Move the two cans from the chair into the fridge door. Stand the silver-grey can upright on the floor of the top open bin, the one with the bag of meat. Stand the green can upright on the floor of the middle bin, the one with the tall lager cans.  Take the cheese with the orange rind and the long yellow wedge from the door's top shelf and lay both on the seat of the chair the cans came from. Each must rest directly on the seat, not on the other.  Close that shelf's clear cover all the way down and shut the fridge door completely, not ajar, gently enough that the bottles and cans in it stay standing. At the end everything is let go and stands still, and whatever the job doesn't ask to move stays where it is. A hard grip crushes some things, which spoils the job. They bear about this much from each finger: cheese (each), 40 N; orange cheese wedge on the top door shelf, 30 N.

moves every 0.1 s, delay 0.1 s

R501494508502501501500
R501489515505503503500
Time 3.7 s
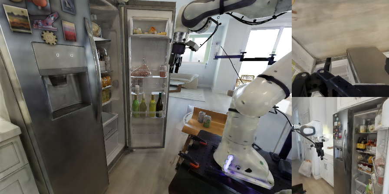C518 R542524433490600498447493416088e637461352

R503475534510506506500
R506462550515509508500
R509453561519512510500
R510448564520513511500
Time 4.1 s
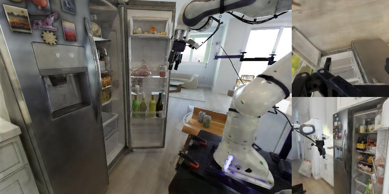C518 R542516444484598509442498419088e637462351

R510447565520513511500
R510448565520513511500
R509449565520513511500
R509449565520514510500
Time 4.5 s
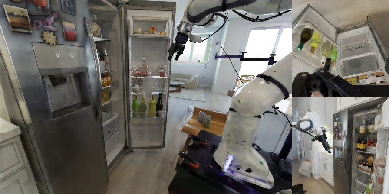C518 R544501463474591531432505427088e636462350

R508450566520514510500
R508450568520514510500
R507450569520514510500
R507450570520514510500
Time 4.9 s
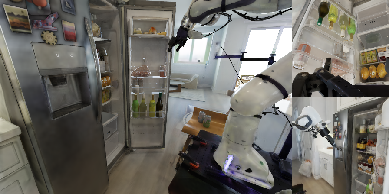C518 R546486481469580552422510438088e634461350

R507450570520513510500
R507450570519513510500
R507449570519513509500
R507449570519514509500
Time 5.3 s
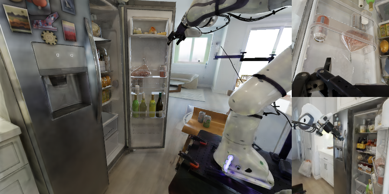C518 R548472500468564570414511450088e628458354

R507448571520514510500
R506448571520514510500
R506448571520513510500
R504447570520513510500
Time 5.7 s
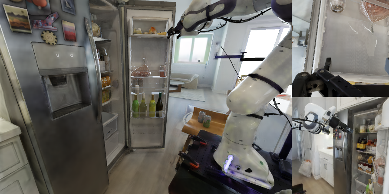C518 R551457519472545585407509464088e619456362

R504448569519513510500
R503448569519512510500
R502454562517511509500
R502459555515509508500
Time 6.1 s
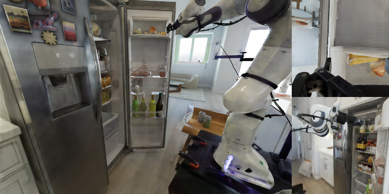C518 R553444536480527594403505478088e611455373

R500468542512506507500
R499473532509504505500
R499481520506502503500
R498485512505501502500
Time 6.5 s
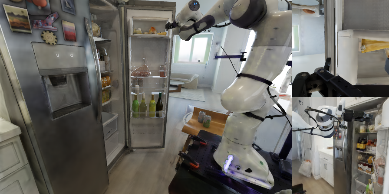C518 R554437546484518597401502484088e607456382

R498489507504500501500
R499492505
R499493504
R499494504
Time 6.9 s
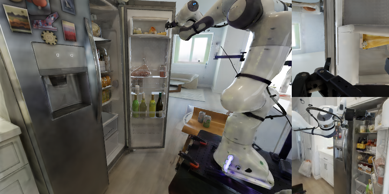C518 R554436547484516597401501484088e606457384

R499496503
R499497503
R500499502
hold
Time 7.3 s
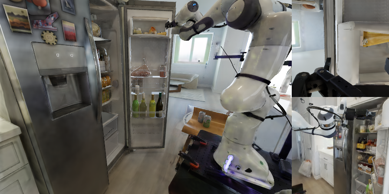C518 R553435548484514598401501484088e606457385

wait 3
R500499505
R500498511499501500500
R500497521499502500500
R500497527
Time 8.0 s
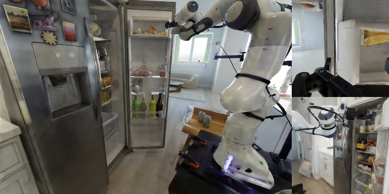C518 R553434549484513598401501484088e605458388

R500498530
R500499525
R500500522
R500500518
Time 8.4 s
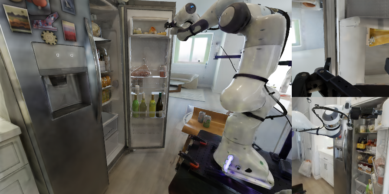C518 R553433557484513598401500484088e603460394

R500500515498502499500
R500500514498502499500
R500501513498502499500
R500501513498501499500
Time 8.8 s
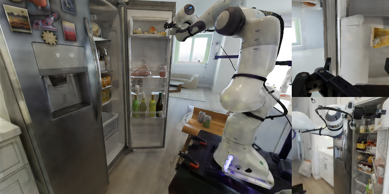C518 R553433560485512598401501485088e602461398

R501501512497501499500
R501501509497501499500
R500501506497501499500
R499502503497501499500
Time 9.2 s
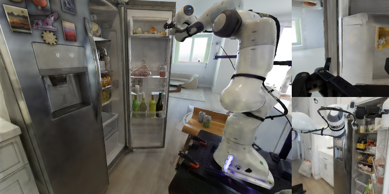C518 R553433563485512598401500485088e601462400

R499502502497501499500
R500503501497501499460
R500503501497501499460
R499503500498500499460
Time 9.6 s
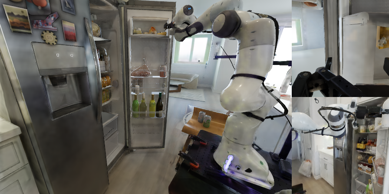C518 R553433563486513598401500486075e601463401

R498502500499500499460
R498502500499500499460
R499501500499500499460
R499500499500500500460
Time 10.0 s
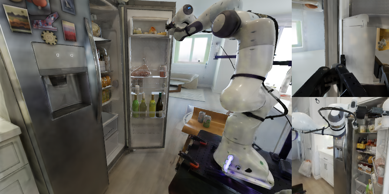C518 R553434564487515598401501486044e601463401

R499500499500500500460
R499500499500500500460
R499500499500500500460
hold
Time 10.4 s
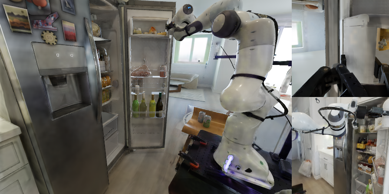C518 R553434564487515598401501486044e601463401

hold
hold
hold
hold
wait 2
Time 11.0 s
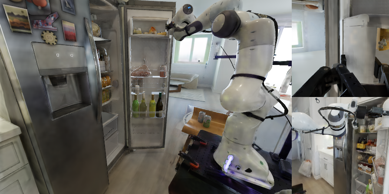C518 R553434564487515598401501487044e601462400

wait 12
R497500491500502500490
R496500483500504500490
R492500468500507500490
R490501455500510500490
R490501459500507500460
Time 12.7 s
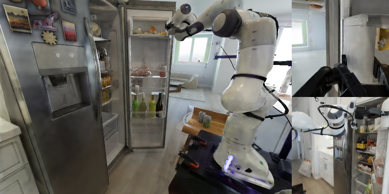C518 R553433560494514599400502494041e601461397

R487501453499507500460
R485501449499508501460
R487501458500506501460
R485501455500507501490
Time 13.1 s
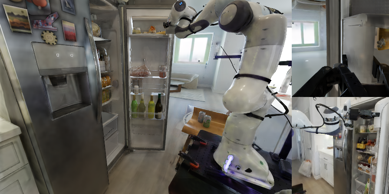C518 R550433549505515599400502505040e602458389

R483501452500507500490
R486501461500505500490
R484501460500506500490
R483501462501506500490
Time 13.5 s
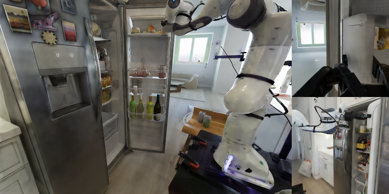C518 R547434539513515598401501513040e603457383

R484500464501506500490
R488500473501503500490
R489500477501503500490
R490500480
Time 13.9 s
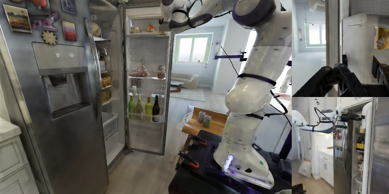C518 R543434531519516597402501520040e603456379

R491500482501503499490
R491500483
R492500484501502499490
R493500486
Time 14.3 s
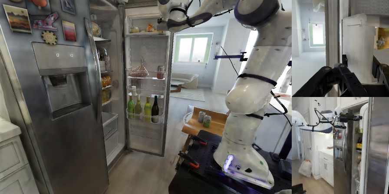C518 R542434527523515596403501523040e603456378

R493500487501501499490
R493500487501501499490
R494500488
R495500490
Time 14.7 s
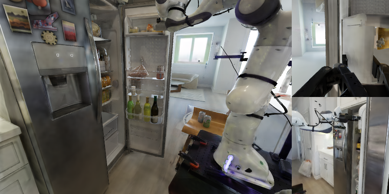C518 R540434525525515596403500525040e602456377

R496500492
R497500494
R498500494
R498500495
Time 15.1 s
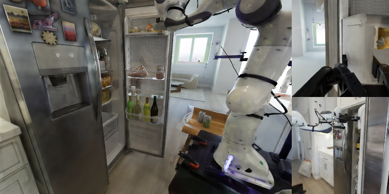C518 R540434524525515596403500526041e602456377

R498500496
R499500497
hold
hold
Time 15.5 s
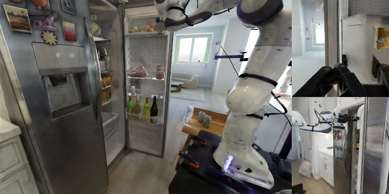C518 R539434523525515596403501525041e602456376

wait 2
R502500501
R502500501
R502500501
R502500501500500500527
R502500501500501500527
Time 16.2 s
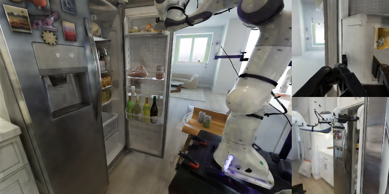C518 R539434523525515596403501525041e603456376

R502500501500501500527
R503500502500501500521
R505500504500502500511
R505500505
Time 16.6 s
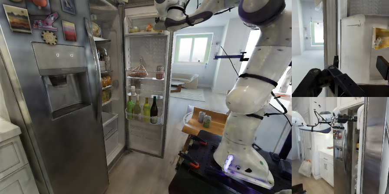C518 R539434522524514596403501524068e603456375

R503500504
R501500503
R500500502
R499500502
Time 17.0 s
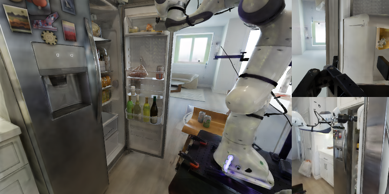C518 R539434523525514596403501525068e603456376

R499500502
R499500502
R500499502
R500498502
R499498501
R499498501
